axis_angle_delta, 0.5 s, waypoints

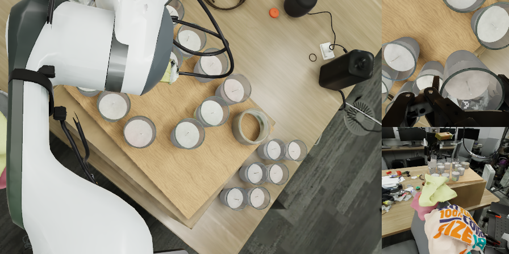R 701 -27 416, 10 -1 -100, 2 100 -1, 67. Camera 447 12 1114, 12 -25 -96, -1 -97 26

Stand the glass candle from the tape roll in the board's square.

position: -0.2 -0.1 -6.2; rotation: 0.92 -0.38 0.12 0.7; gripper: 2.6
